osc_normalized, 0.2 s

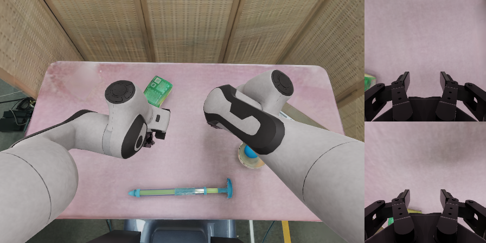R 543 -115 146, 12 36 -92, -98 18 -5, 50. L 458 102 123, 0 -10 -100, -99 13 -2, 50. Camera 240 -21 856, 35 2 -94, 7 -100 0

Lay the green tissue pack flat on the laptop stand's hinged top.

[0.091, 0.153, -0.022, 0.094, -0.011, -0.060, -0.18, 0.164, 0.066, 0.001, 0.015, 0.009, -0.046, -0.17]
